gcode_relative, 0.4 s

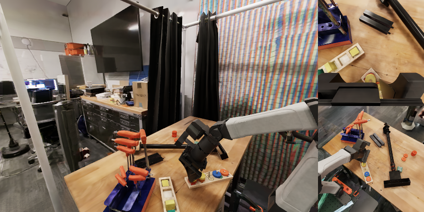R 293 28 42, 50 14 -86, 27 -96 0, 56. Camera 62 454 470, 69 -68 -24, -71 -71 -2

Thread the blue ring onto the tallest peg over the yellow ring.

G91 G1 X-3.2 Y-0.2 Z20.0 A-0.1 B0.7 C0.0 S52.9
